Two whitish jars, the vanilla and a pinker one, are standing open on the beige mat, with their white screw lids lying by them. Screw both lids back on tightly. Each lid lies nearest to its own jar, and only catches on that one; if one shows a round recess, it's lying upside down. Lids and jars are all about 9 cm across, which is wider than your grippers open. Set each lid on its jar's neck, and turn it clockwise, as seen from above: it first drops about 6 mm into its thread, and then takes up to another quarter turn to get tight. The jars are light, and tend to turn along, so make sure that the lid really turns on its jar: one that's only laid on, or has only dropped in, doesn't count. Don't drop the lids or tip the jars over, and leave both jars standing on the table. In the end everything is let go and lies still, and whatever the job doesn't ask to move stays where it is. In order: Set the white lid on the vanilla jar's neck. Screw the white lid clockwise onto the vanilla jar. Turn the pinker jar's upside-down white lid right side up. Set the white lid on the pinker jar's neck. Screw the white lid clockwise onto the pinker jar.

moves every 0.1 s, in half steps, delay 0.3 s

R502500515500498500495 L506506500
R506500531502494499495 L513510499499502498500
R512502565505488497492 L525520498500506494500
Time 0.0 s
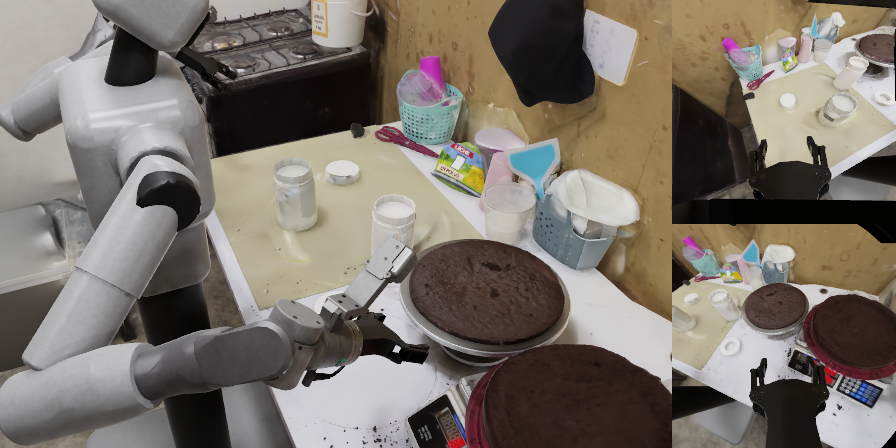C538 R525666402556559558571503430072e415656368 L440667601581559502502500400072e339657545

R516502587505484497494e526488478 L533530500500508492500e496490507
R519502615505480497493e544488472 L544540499499508489495e498490514
R518512629502478499500 L546552498496510491495
R511510639505476497500 L551550495497512489495
R507510638505476497500 L554548498497510487500
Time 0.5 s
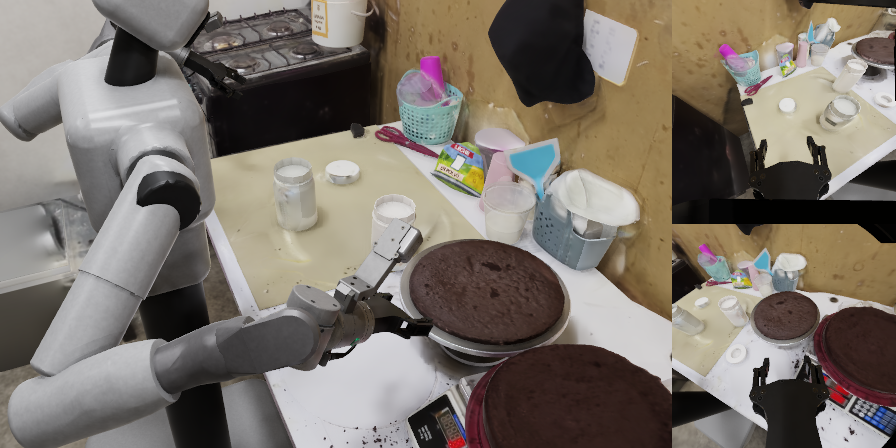C538 R529667418551556565577503437062e421657366 L447672602584554499498501400071e340658546

R499516638502478501500 L554548498497510487500
R491520636498480499500 L552550499497510487500
R487522637498480499500 L554550500497512487500
R484522639498480499500 L554550500497512489500
R483522636498480499500e613502517 L554548500499510489494
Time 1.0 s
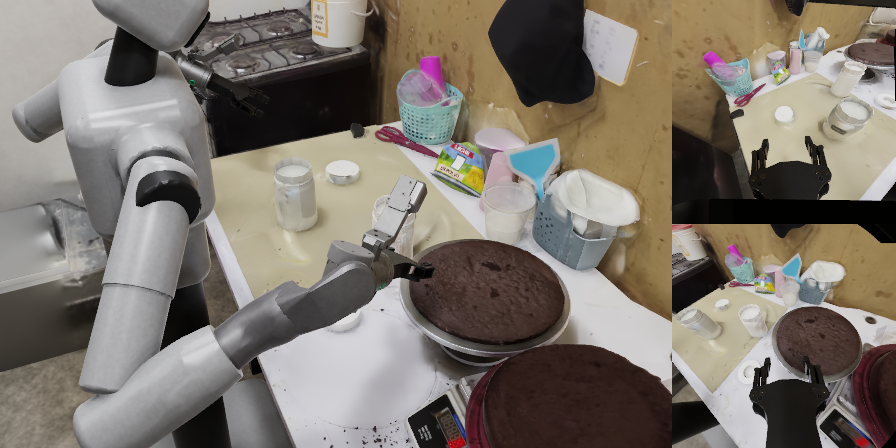C538 R531671453539554574587503451060e441660364 L461684601590543489488500401066e345662552

R483520636498480499500e617506533 L554548498499510487494
R488522633496480499500 L550546497499512489500
R487520635497480497500 L548546498500514494500
R489518638499480498500 L542540499502520501500
R486518639498480499500 L535536499505524505500
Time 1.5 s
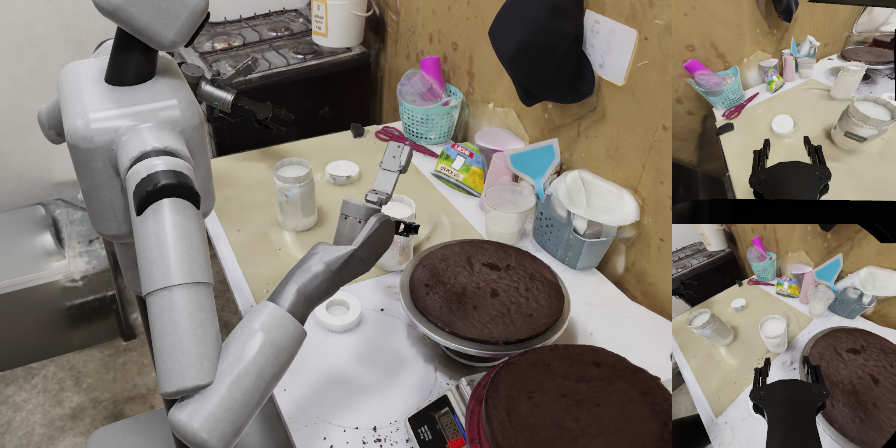C538 R528678487527556578594503466060e466664373 L474696601592533480478501402061e354667560

R487518637498482499500 L529530499508528510500
R487520637498482499500 L525528498509532515500
R487522635498482499500 L525524500510534515500e558458577
R487522635498482499500 L522524502512534516500e564454573
R488522633498482499500 L518528501512534518500
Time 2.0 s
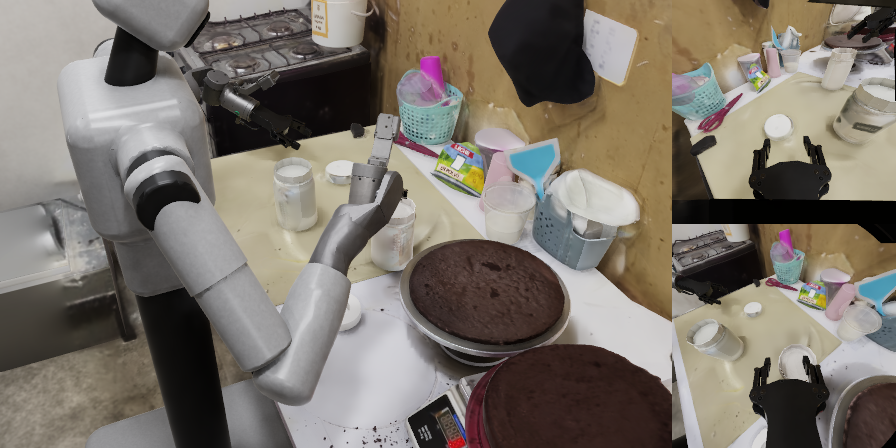C538 R525685521514558580598502481060e486671398 L482706599583540460456503410061e367666573

R488522633498484499500 L523526500512534518500
R485530618496486499500 L528518505510530515500
R481538605494486500500e518472596 L531514506509528513500e582460540
R475554578490490499500 L532516513509522513500e576444543
R470562560490494499500 L524522525514516516500
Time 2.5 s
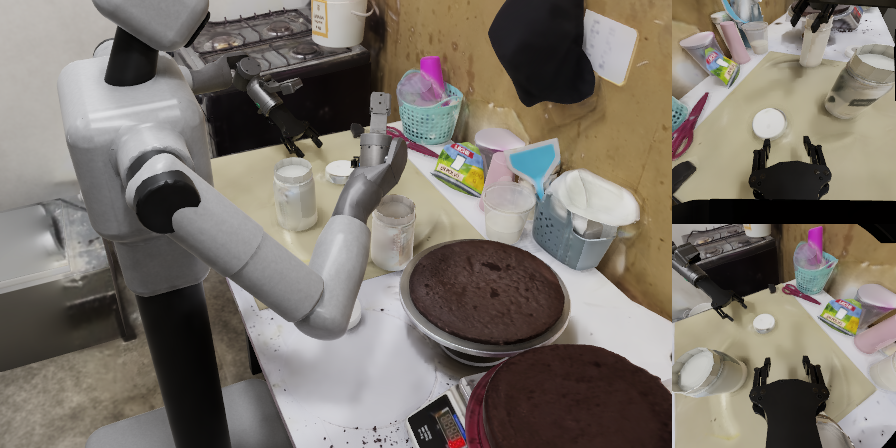C538 R521692555503560580600501496060e495670425 L487713599560556443430502429061e385659587

R462574542490496499500 L529514530513508512500
R459580531488498499500 L535512532510502509500
R461576523488500499500 L532510529509500506500
R463566521490498499500 L528508526507500504500
R474544514494498500500 L518506519505500503500
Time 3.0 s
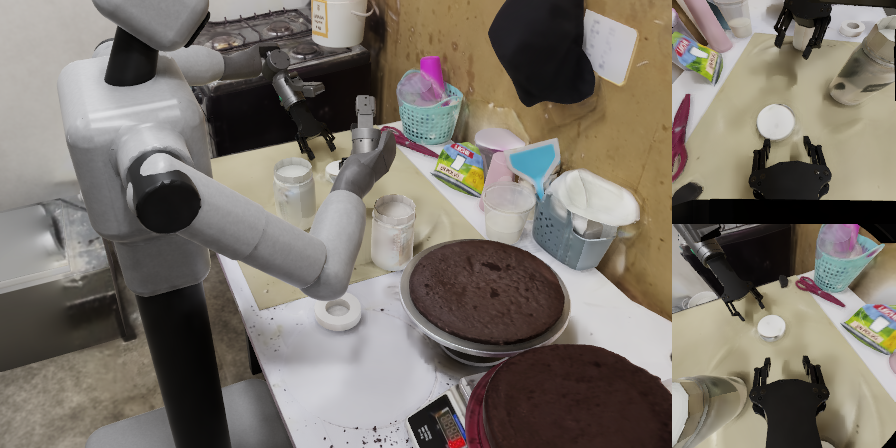C538 R514708569499567574600500501060e494668442 L495717604547567442422500437061e403650593

R483530508 L511504513
R493514504 L507502506
R496506501
Re506494502
hold
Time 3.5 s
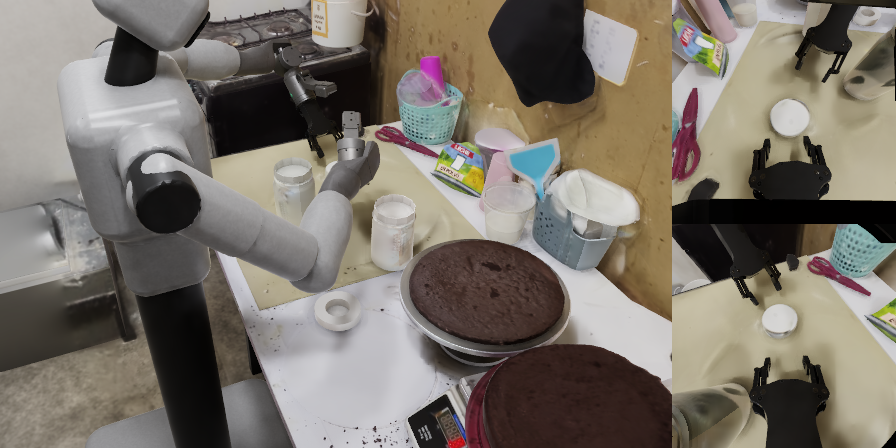C538 R508719572499570571600500502060e491669447 L499719608545570445422501437061e411648594

R504500499
hold
hold
hold
R499510502 L497508495501502502500
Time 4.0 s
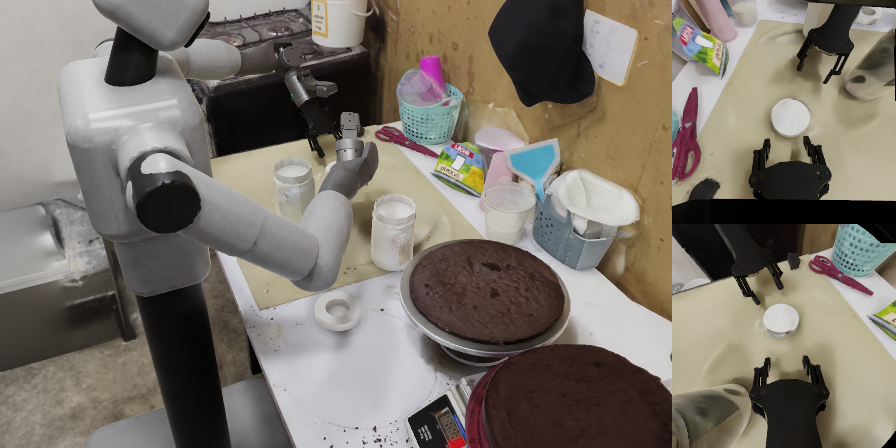C538 R508719573499571571600500502060e491669447 L499719608545570445422501437061e412648594

R499518502 L496518491501504502500
R497534503 L499532487500506500500
R495544505 L497546489
R493544502 L496544493
R496536501 L497538497
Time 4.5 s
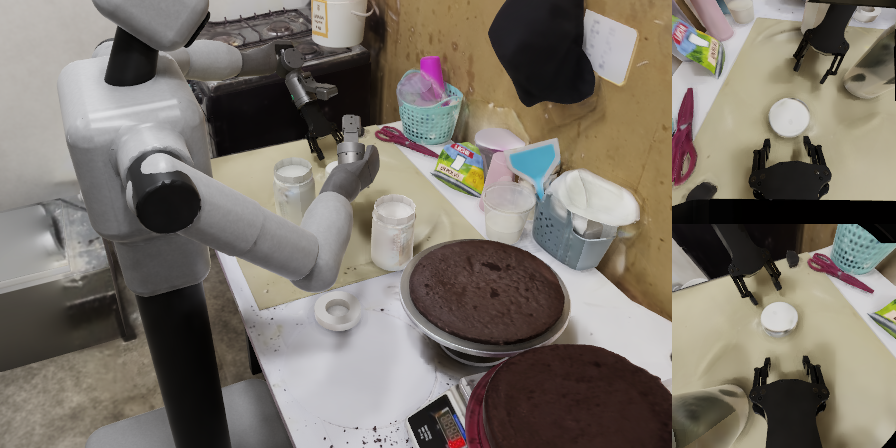C538 R509722573499570571600500502060e490669447 L499722607544570444420501440061e413648593

R495522503 L500524500
R494516498 L498522501e515496498
R500500500500500500500 L500500500500500500500
L500500500500500500500
L500492500
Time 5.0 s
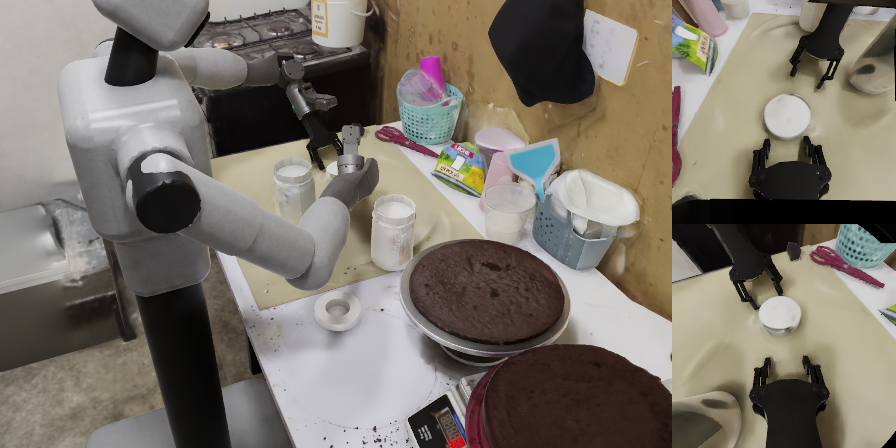C538 R508727574499569572600500502060e489670449 L500727606545568443420501439061e417651591

L500494500
L500496500
hold
hold
hold
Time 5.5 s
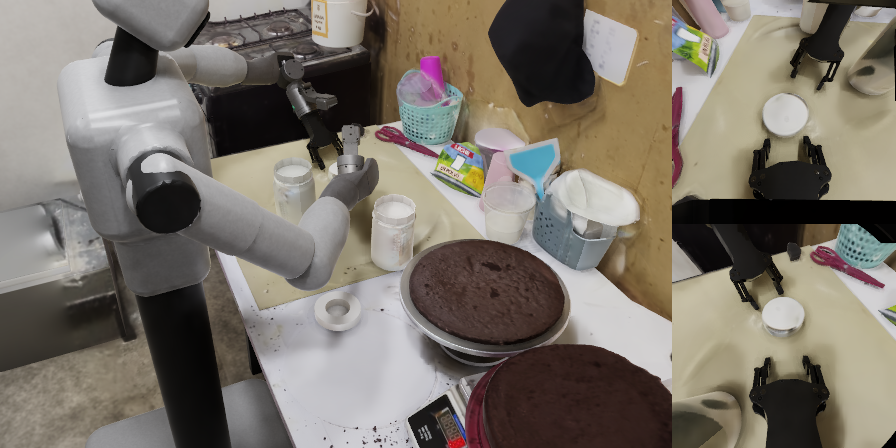C538 R508727574499569572600500502060e489670449 L500726606545569443420501440061e417649592

hold
R500504500 L500504500501502502500
R501504498496500501500 L501508498
R501510498 L503512497503504503500
R501516498 L501518498
R501518498 L501516498
R499520496 L496518499
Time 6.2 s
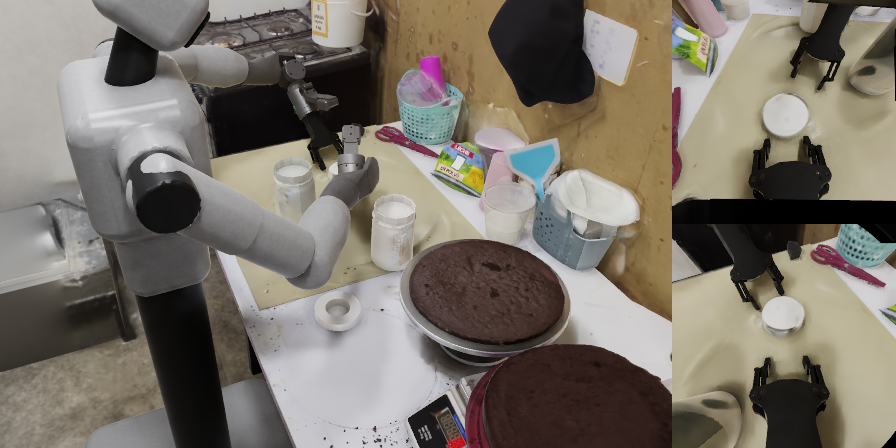C538 R508727574498570571600500502060e489669450 L500727605543569443420501441061e418650591

R500520492 L496518499
R499518489e506494500 L494518498
R499518489e506494500 L494518498
R501518490494500498500 L492518498
R501518490 L492518498
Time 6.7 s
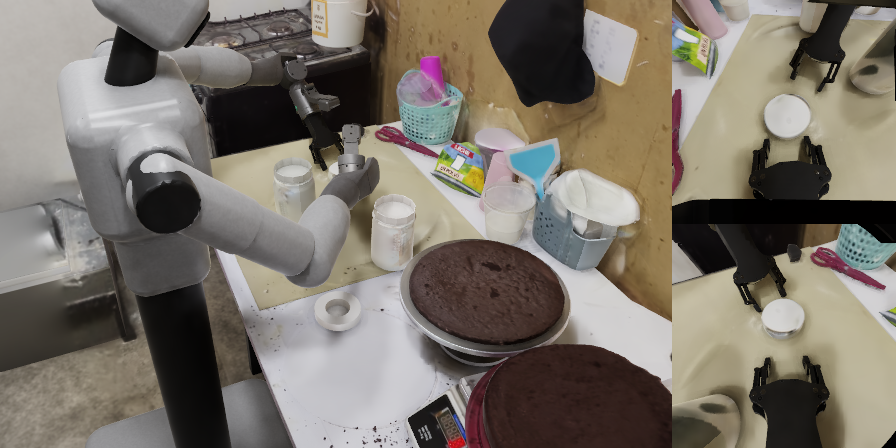C538 R508728575498569572600501502060e489669450 L501727605544569442419502441062e420650591

R501518490 L492518498
R501518490 L492518498
R501518490 L492518498
R500506485 L496500493
R499492481 L499482487
R500494485 L500486484
R499496498 L505494487
R497496503 L506500477499506502500
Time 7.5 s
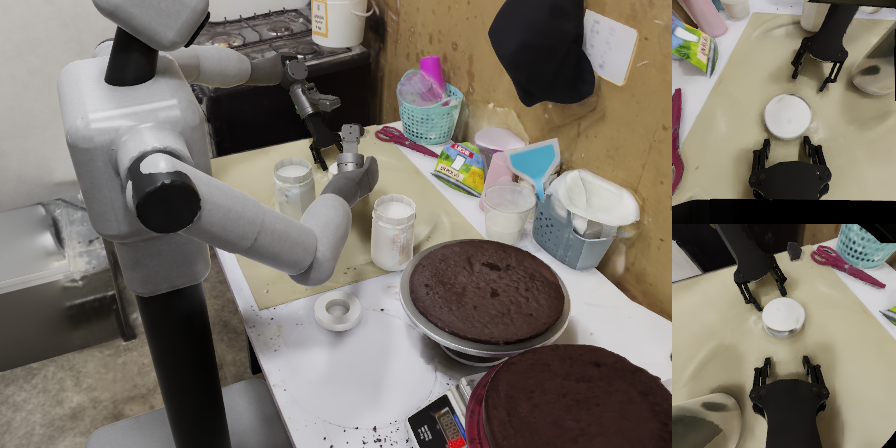C538 R508727573499571570600500502060e490668450 L501726604543570443419501441061e419649591

R499496504 L504502470499508502500
R498496506 L506502462500512500500
R498496506e509488504 L502502459500514500500e503488505
R498496506e511486505 L500502467500512500500e503486505
R503496505 L499502479504510501500
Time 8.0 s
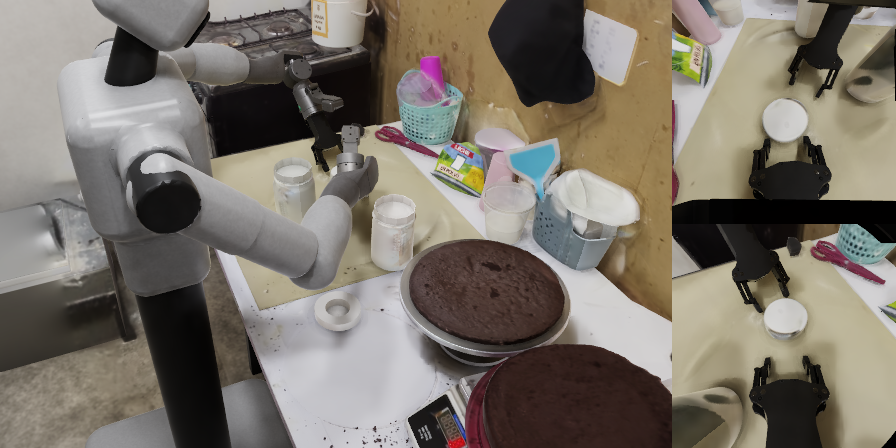C538 R508727573499571570600500502060e491668448 L503725599540570441417501445061e417648592

R502496509 L501500488
R500494516 L503500490
R492490521504498501500 L503498488498502499500
R486484523506496502500 L505498483
R487486517 L504498485
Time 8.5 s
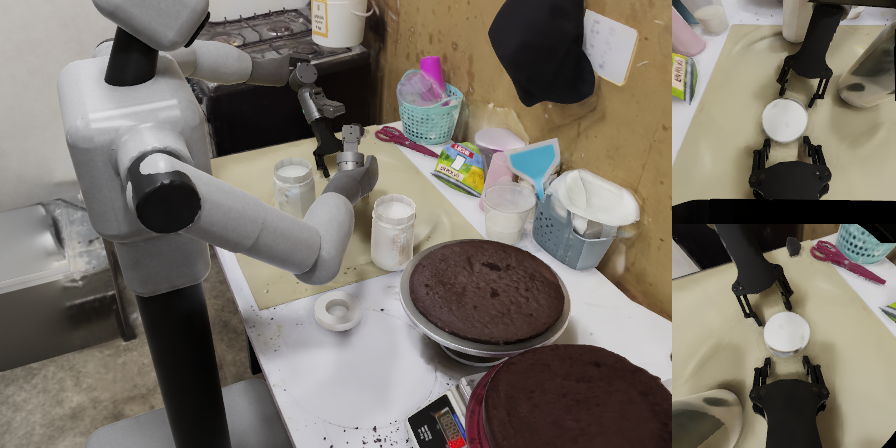C538 R508727574499571570600500501060e492667449 L503725593536570439413501450061e417646593

R488486515 L504498486e506492502
R486486515 L504500486e508494500
R486486515 L504500486
R486486515 L504500486
R486486515 L504498486
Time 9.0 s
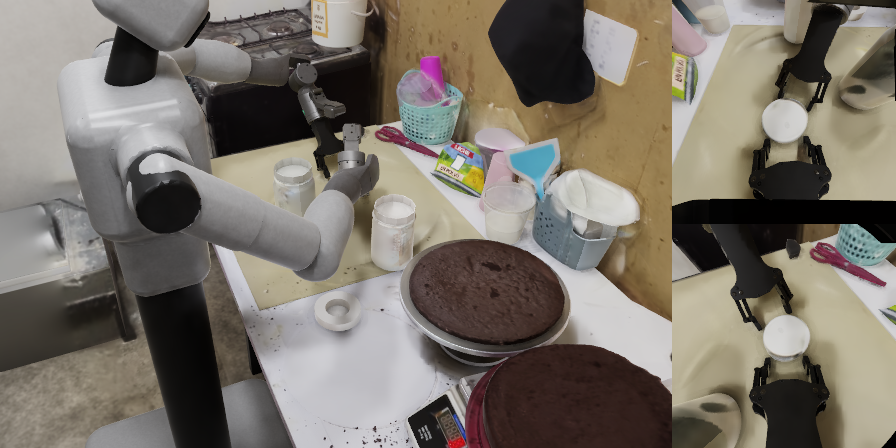C538 R509727575499571570600500501060e491666451 L503725592536570439414501449061e416646593

R486486515 L504498486
R486486515 L504500486
R483480516504500501500 L504494485498502499500
R481474518504502501500 L503488482498498499500
R481458518 L503472482
R481444516506496502500 L502458484
R485422517506494502500 L506434485497500497500
R485406517506494502500 L506418485
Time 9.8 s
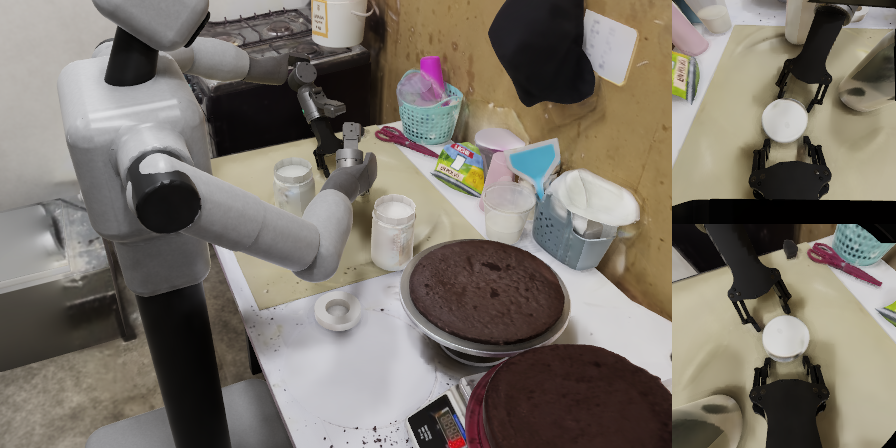C538 R508726575501572570600500499060e492666450 L503723592537571440415500447061e414643595

R486394513506492502500 L507406481497500495500
R487390509506492502500 L506402479499498496500
R484398498506492502500 L502410468
R481410487506492500500e531472477 L499420456499500498500
R477426469506492502500e529480460 L493436438
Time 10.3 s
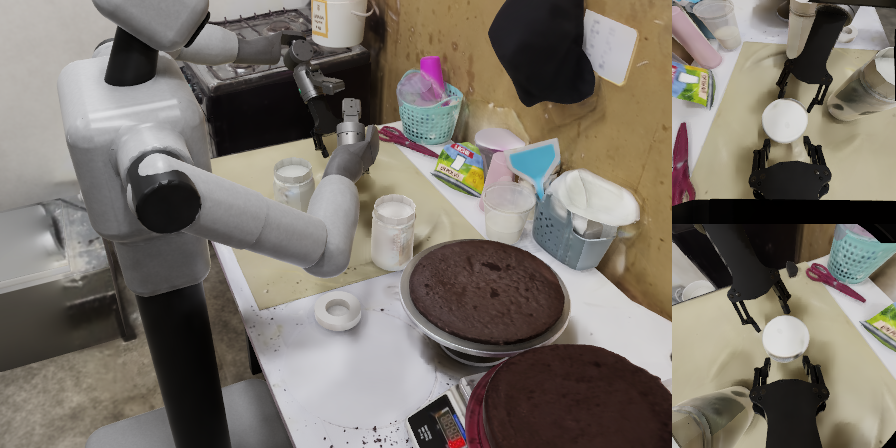C538 R508707574498572570600500502060e496662448 L502704591539571441417500444061e406637598

R474436456504492499500 L490446427497500497500
R471446447504492501500 L486456418
R469450444506492502500 L485458415
R469456453506494502500 L487464424499504498500
R471462461504494501500 L489470433
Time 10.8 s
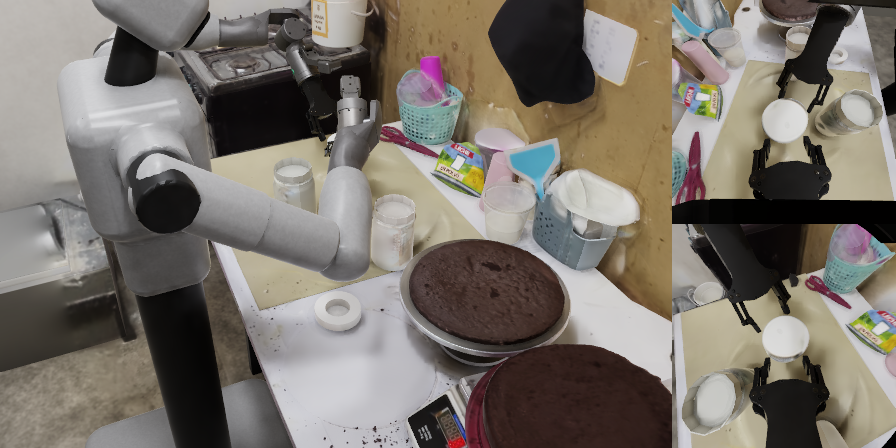C538 R507692563496572570600500505060e502658439 L500690580542570442419500441061e396631599

R473470476503494503500e516482469 L491478448498502499500
R476476488505494503500e516476477 L494482459
R482480499504494499500 L499486473
R482484506504496501500 L501492480
R483486510504496501500 L501494482
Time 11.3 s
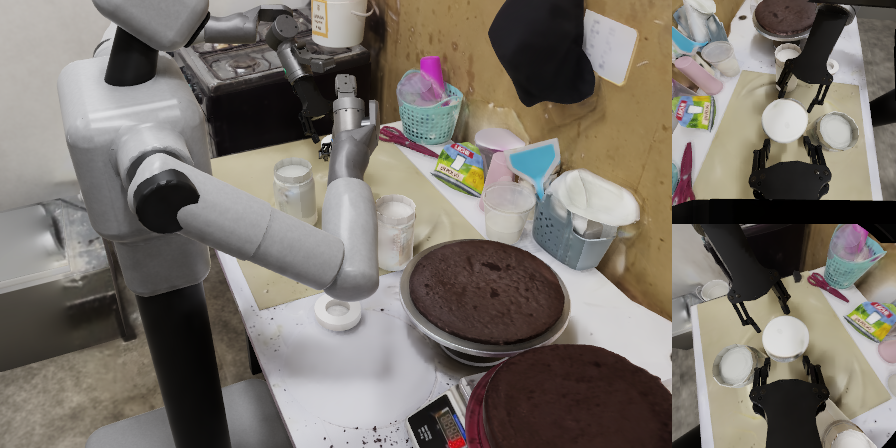C538 R504687552495571570600500507060e505658429 L497684568542571443420500440061e390628599

R483488510504496501500 L500494484
R483488510503496503500 L500494484
R483488510503496503500 L500494484
R481488509504496501500 L500494484
R481488509504496501500 L500494484
R483488510505496503500 L500494484
R483488510505496503500 L500496484
R483488510504496501500 L500496484
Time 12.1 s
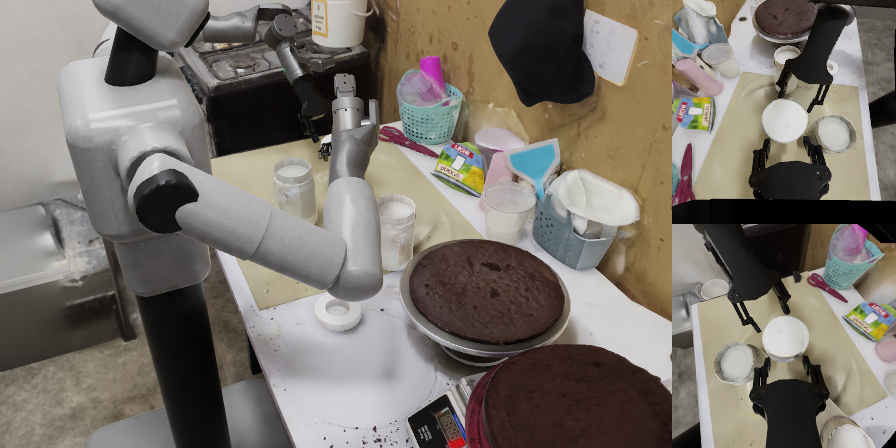C538 R504686552496572570600500507060e505657427 L497684568543570443420500440061e390628598

R483488510504496501500 L500494484
R483488510504496501500 L500494484
R472488505503496505500 L489496480
R463488499502496507500 L479496476497504503500
R444490492501496511500 L459498468494504509500
R429492486500496515500e492512492 L444498462493504511500
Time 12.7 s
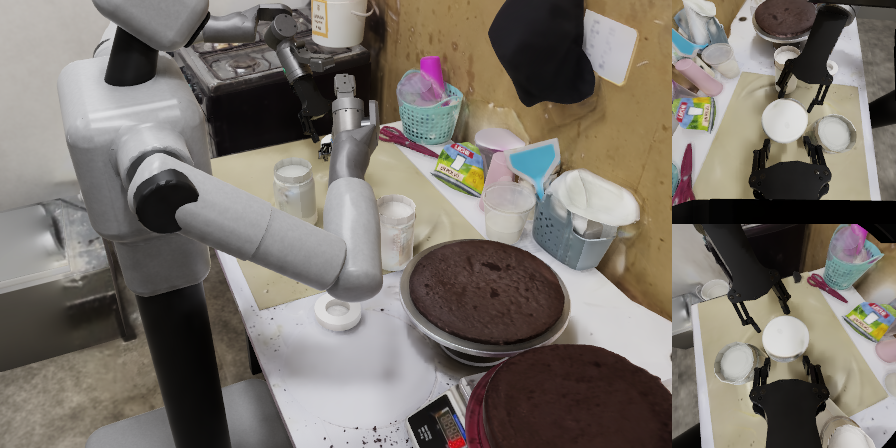C538 R503686551495572570600500507060e505657427 L496684568543570443420500440061e388627598

R422494482500496516500e490516491 L436502460493504513500
R423492480498496514500 L435502458493504513500
R425494480498498514500 L436504458493504513500
R428496483498498514500 L440504461495504513500
R441498487501496511500e501498490 L451508466496504509500
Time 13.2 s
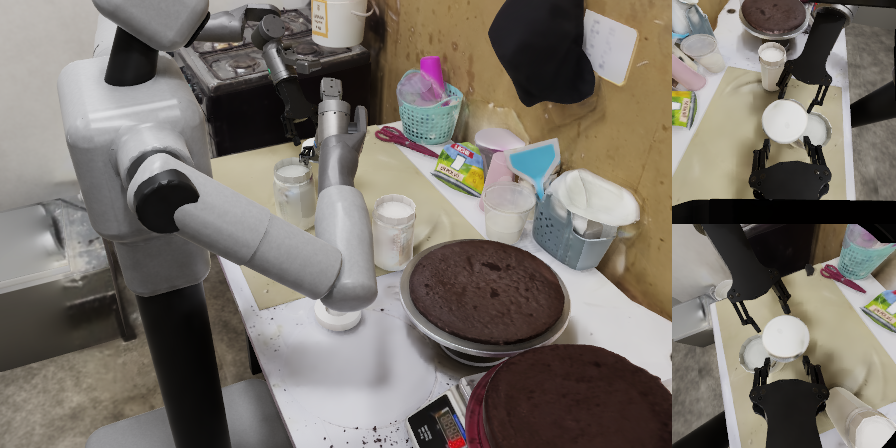C538 R490687545487573567599511507060e503661424 L483684562536572440420490441061e381625597

R454500492502496507500e504494491 L462510471495504505500
R464498497 L473508476
R469496500504498499500 L479504478498502499500
R475496502508498492500e513482491 L483504479501502490500
R477498502510498486500e520472489 L486506482503504482500
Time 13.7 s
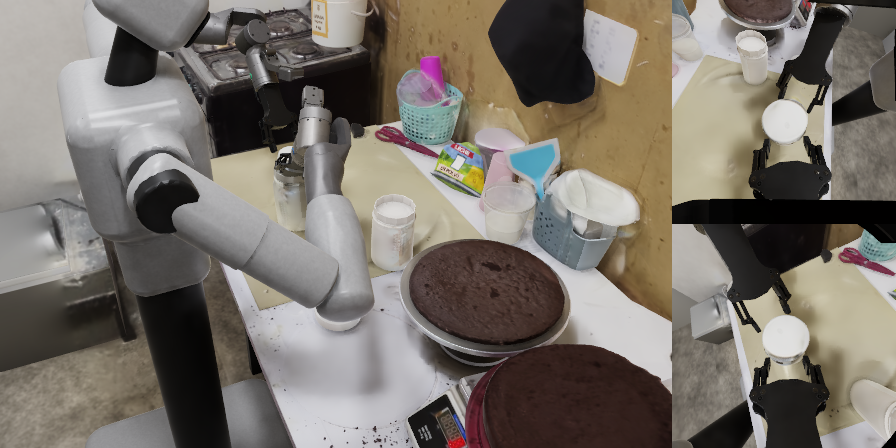C538 R479689541482574565598518507060e502662421 L473686557530573438421483441061e373622594

R481498503509498482500 L491508481503504480500
R482500506509496480500 L494510484505504481500
R484498506509496490500e515476498 L496508484503504488500
R484496506507496498500e521468499 L496506484500504494500
R488490505 L500500484
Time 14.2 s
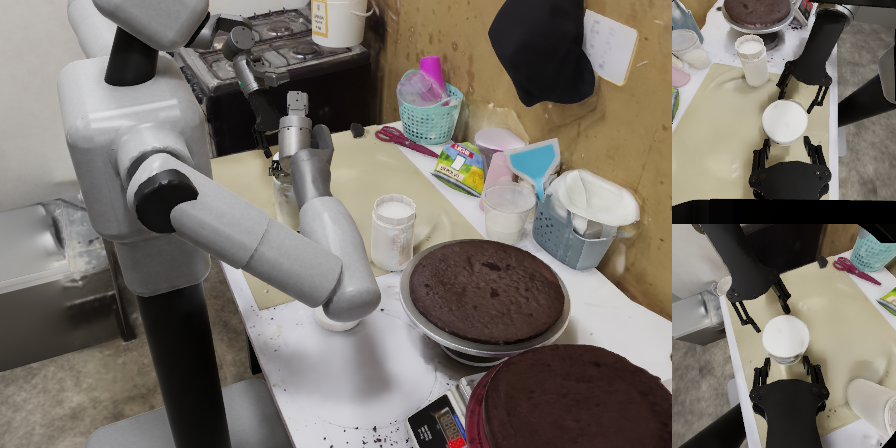C538 R478691540494572569600502507060e504659419 L471688557541571443420498441061e367619592

R486490507 L498498485
R486488507 L500498485
R486488507 L500498485
R486488507 L498498485
R486488507 L498498485
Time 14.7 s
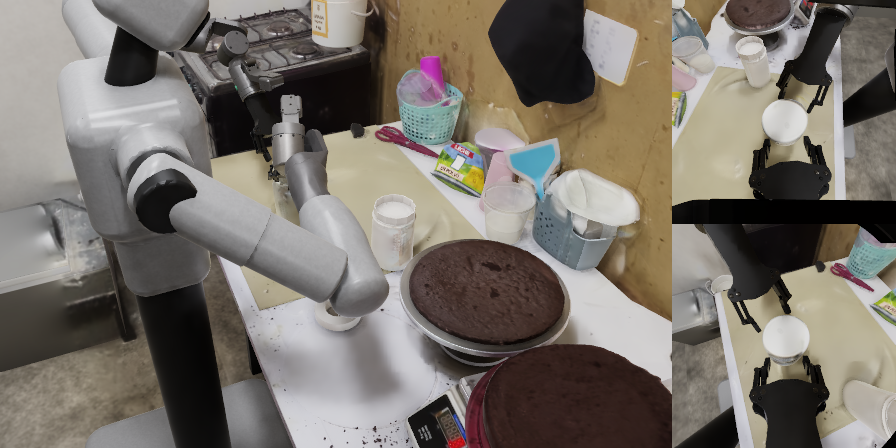C538 R477692540495571570600500507060e506656418 L470689557543570443419501441061e366618591

R486488507 L500498485
R486488507 L500498485
R486498507 L500508485
R488508507 L500518485
R486508507 L498518485
R486504507e509486504 L498512485
R488498507e509484506 L500506485
R490492506 L502500486
R488490507 L500498485
R488490507 L500498485
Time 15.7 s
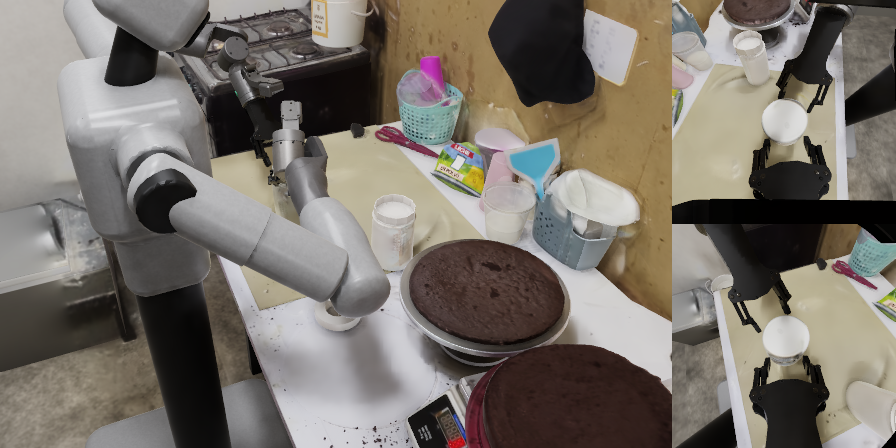C538 R477695540495571570600500507060e506655418 L470693557543570443420501441061e366618591

R488490507 L500498485
R488490507 L500496485
R488488507 L500496485
R488488507 L500496485
R488494507 L500500485
R488498507 L500504485
R488496507 L500504485
R488494507 L500502485
R486494505 L500500485
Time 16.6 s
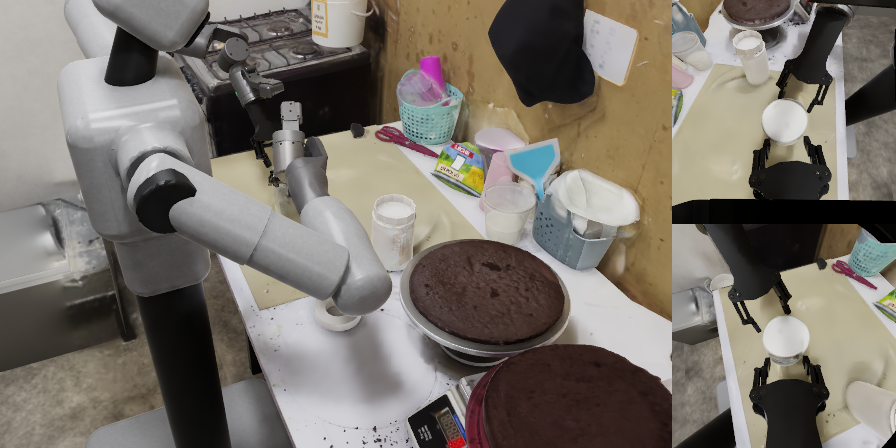C538 R477696540495571570600499507060e507654418 L470693557543570443420501441062e367618591

R486494505 L500500485
R486494505 L500500485
R486494507 L498500485
R486494507 L498500485
R486494507 L498500485
R491492494499498502500 L500500508498506501500
R497490481 L502500532499508502500
R498490485 L523500539502514501500
R501494498 L539500539502522499500
R485496509499500502500 L532496511501516496500
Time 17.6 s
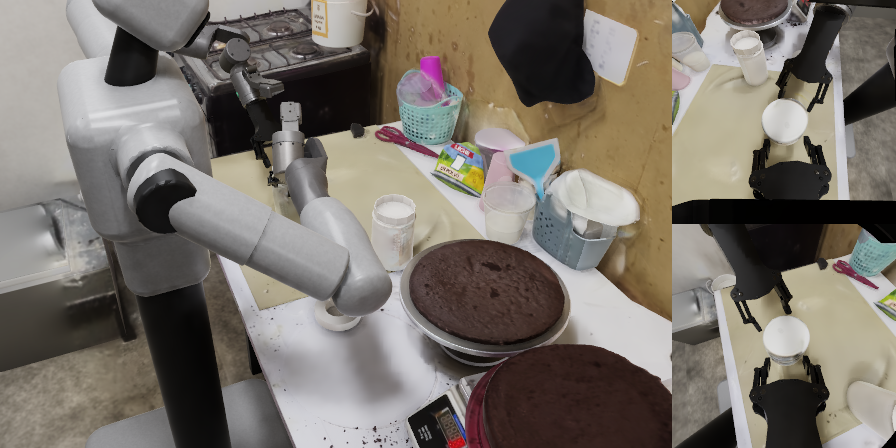C538 R476695538494571570600501508060e507654417 L470694558540570441417499444061e369620592

R474498514499498504500e507490522 L521496489
R471496509e507488514 L516498488499508498500
R469496500504496501500 L522500487496516499500
R460496496 L533502492496518499500
R452496494503498505500 L540502496497520497500
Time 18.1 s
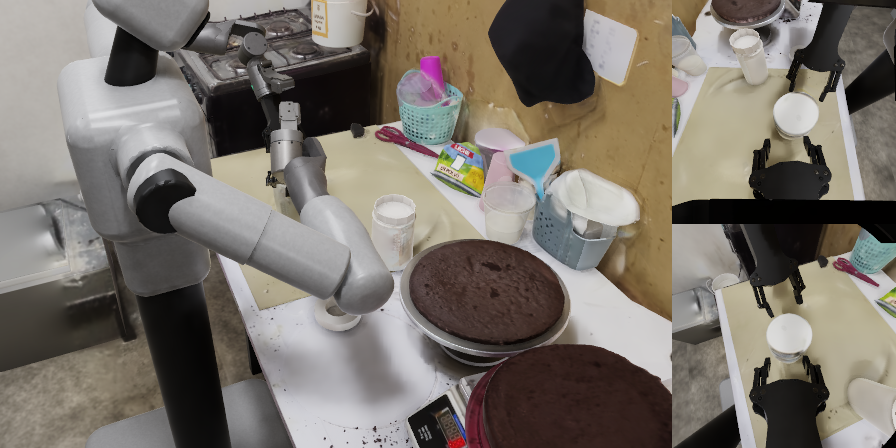C538 R476695539495572569600500507060e507653417 L475693563533571438412501453061e378624596

R449496499 L542502490499520498500
R448496503501496502500 L539502485498520499500
R454498509502498501500 L535504476498522501500
R458498512 L536504472498522501500
R460496502e500502516 L531500485498514499500
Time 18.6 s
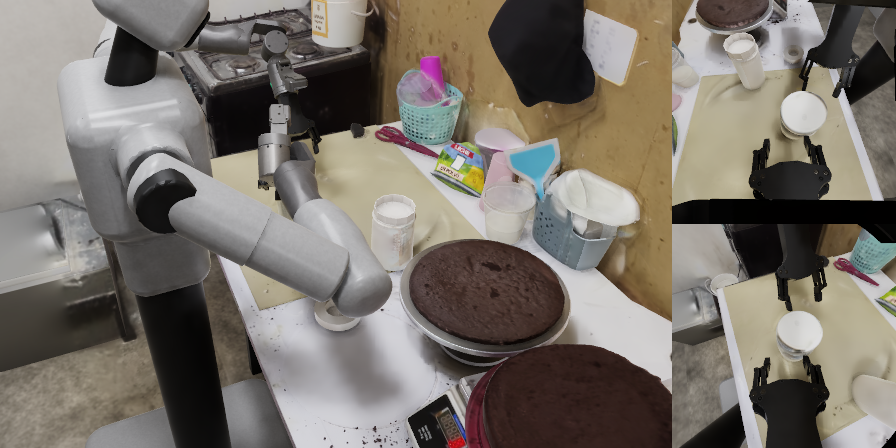C538 R471695537497571570600498505061e506654417 L483694564523571433406500467062e389629598

R500500500500500500500 L500500500500500500500
R500500500500500500500 L500500500500500500500
R512500501
R493496502 L505502497
R470488503501496502500 L512498503
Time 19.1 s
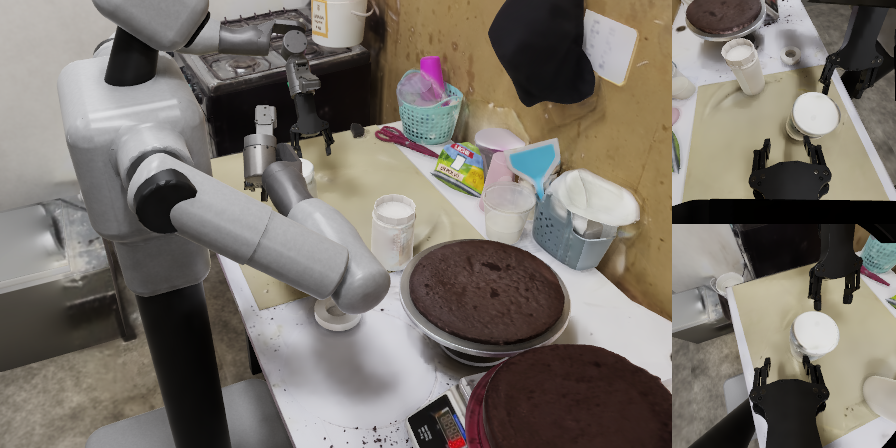C538 R468696536498572570600498505060e506656420 L488694564518571432403500474061e398632599

R446480502503494505500 L521498508501504498500
R451480499503494505500 L523494508
R471486499 L519492507
R487492501 L511494505
R491494502 L505498503e506490502
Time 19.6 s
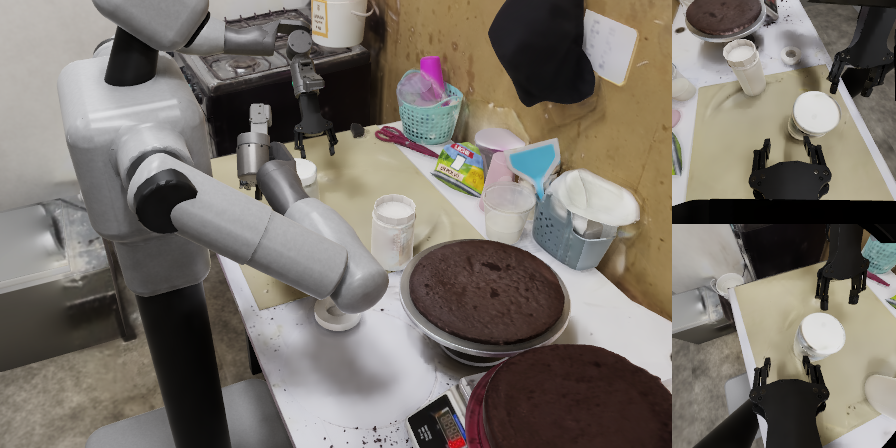C538 R460694536494571570600501508060e506657421 L491694564517570431403501476061e401632599

R496496501 Le504490501
R498496501
R498496501
R498496501
hold
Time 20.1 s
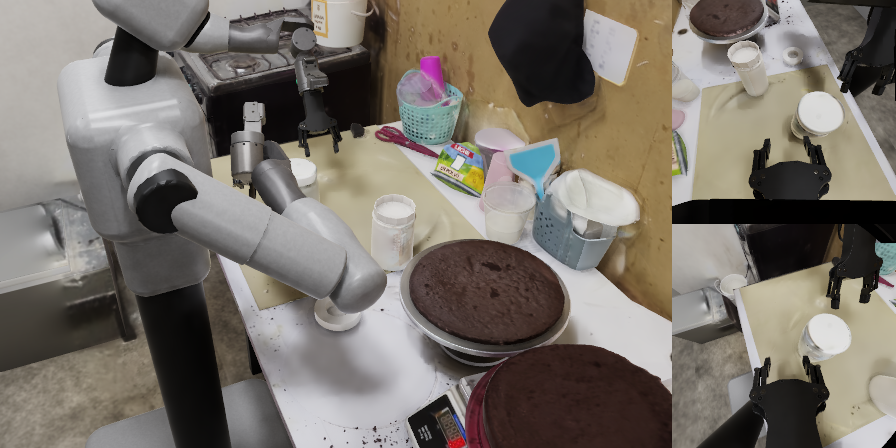C538 R459693535494571570600501508060e506656420 L493693564517571431403501476061e400631599

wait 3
R540504490 L480504505500488500500
R580508478 L460508510500476500500
R604508488 L427508502499470502500
R597502509 L412504487499468502500
R565498521 L434504476499480504500
R537498524 L463502469499492504500
R500500523502500501500 L490500468
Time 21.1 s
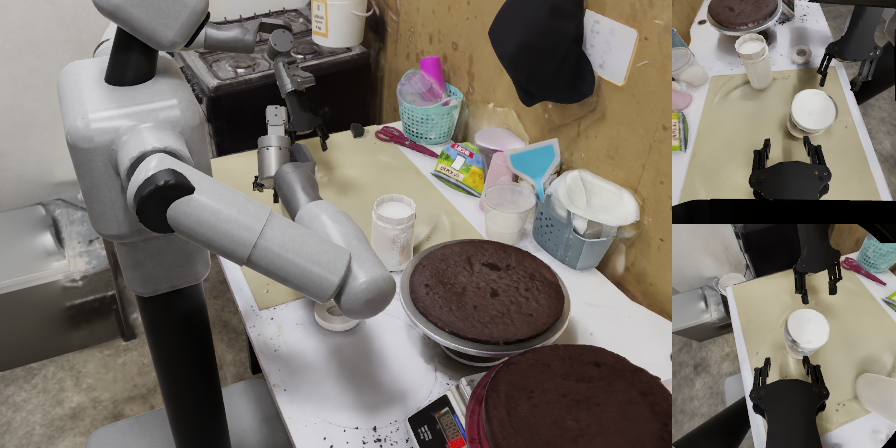C538 R473694534492571570600502510060e508651414 L482694566533570437410502456061e388628598

R483500518501498502500 L499500473498500499500
R475500508 L509500480496508499500
R465500499503496505500 L517502484496514499500
R456500495503496505500 L526502488496516499500
R451500491501496504500 L533502492498516499500
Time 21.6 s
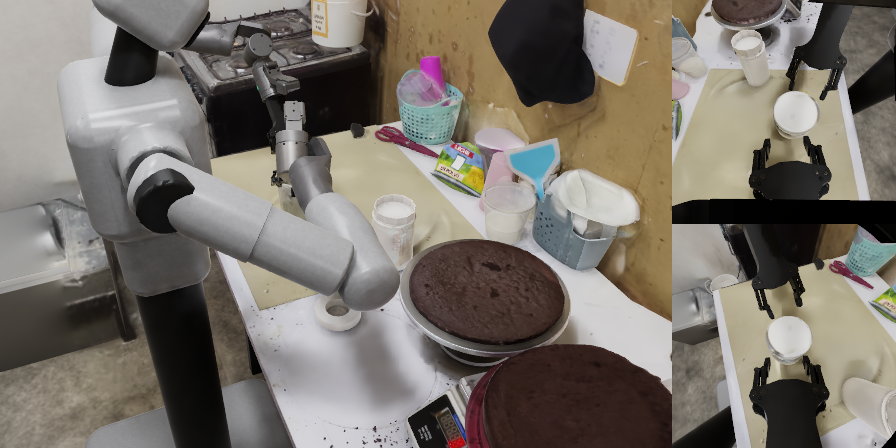C538 R479694538496571571600499507061e509650415 L478694562533571438412501453061e380625597

R446500492500494506500 L536502491499516498500
R445500496500494506500 L537500487497518497500
R448502501501496504500 L534502480496518499500
R453502504 L532504473498520499500
R452500494501496504500 L530498487498512499500
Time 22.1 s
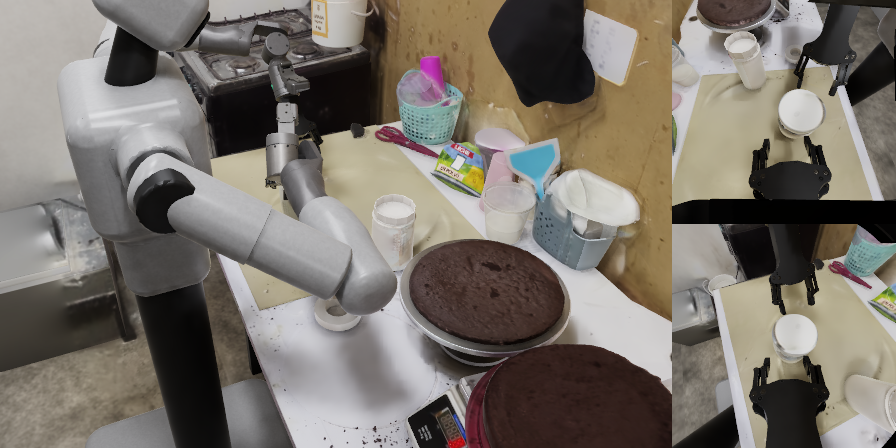C538 R475694536497570571600498506062e508652415 L484695564525571434406500465063e390628598

R457498484499496504500 L528496503498504499500
R476498488 L513496505
R493502496 L507498506
hold
hold
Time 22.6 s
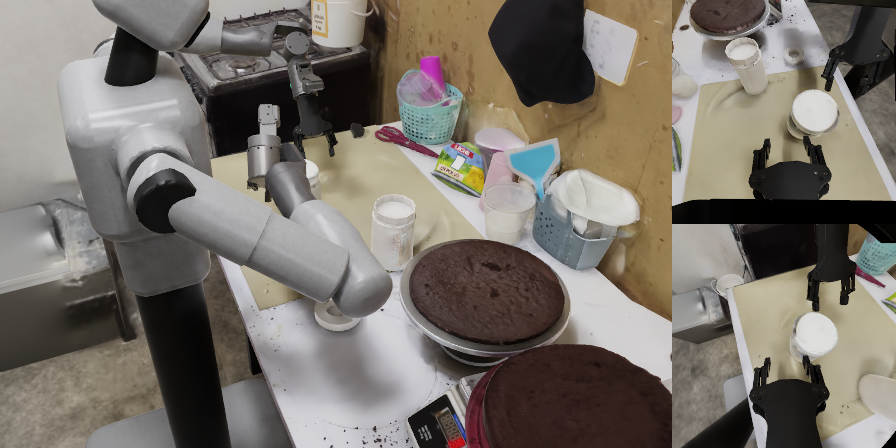C538 R465694534494570571600500508060e507654416 L491695564520571432404501472061e398631599

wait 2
R525500490 L484498504500490500500
R548496482 L469496508500480500500
R572496494 L444498500499476502500
R574496511 L429500486499474502500
R552498522 L446502476499482502500
R530498527 L468504473499492502500
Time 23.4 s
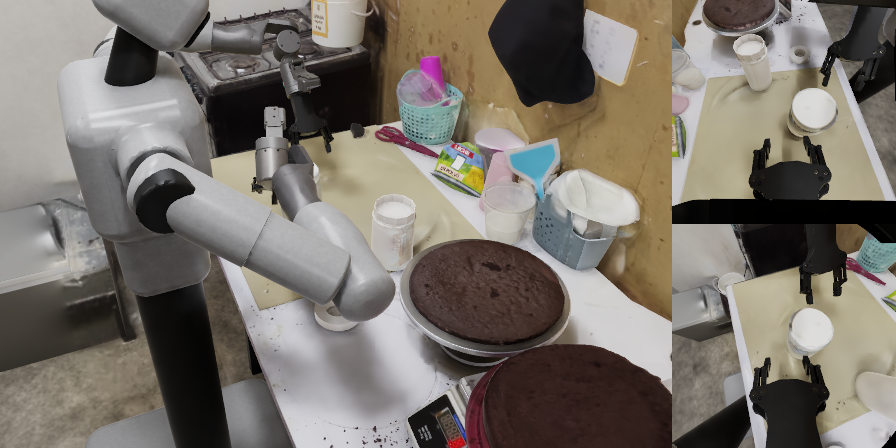C538 R472694532493571570600501509060e508651413 L486694565529570435408501460061e391629598

R498496522501498502500 L491500471
R481496518501498504500 L498500475498502499500
R475498508 L509500482498508499500
R469496500 L516502486496514499500
R460496496503496503500 L526502488496516499500
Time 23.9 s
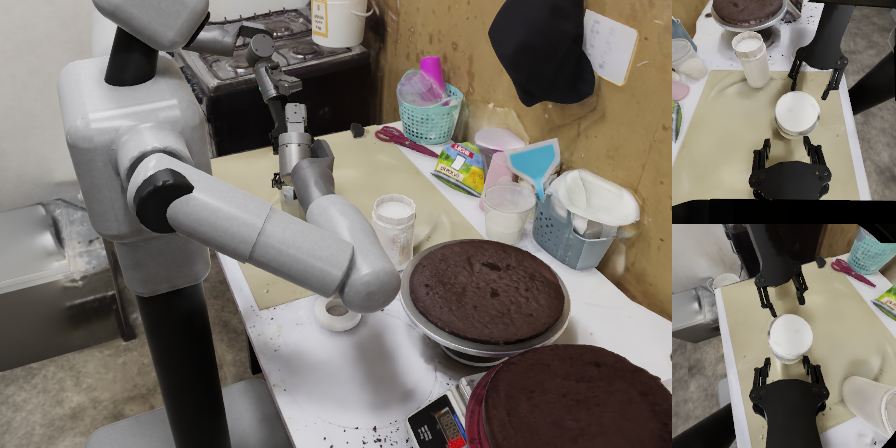C538 R480694537494571570600501508060e509649413 L479694561534571438412501452061e381625597

R453496492503496503500 L533504492498516499500
R448496495503496505500 L536502491499518498500
R444496500502496507500 L536502489499518498500
R454496502502494507500 L524502486498512499500
R464496505502494507500 L513500483496506499500
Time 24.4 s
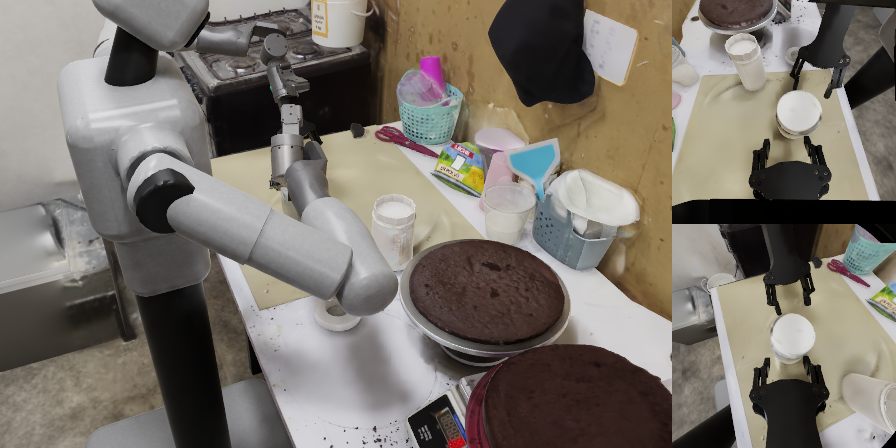C538 R478695535498571571600498505062e508651414 L484695562525571434407500464062e388628598

R476496506501496504500 L502500478
R476496504501496504500 L500498477
R478496505501496504500 L500498475
R478496505503496505500 L500498475
R478496505503496505500 L500498475
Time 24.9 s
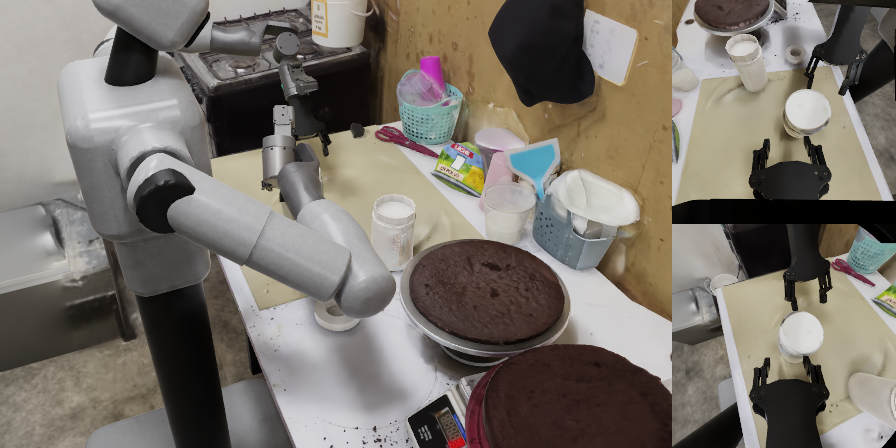C538 R474695535497571571600499506062e508652414 L487695563523571434406500467062e393630599

R478496505501496504500 L500498475
R478496505501496504500 L500498475
R478496505501496504500 L500498475
R479496501501496504500 L499498479
R480496499 L501498482
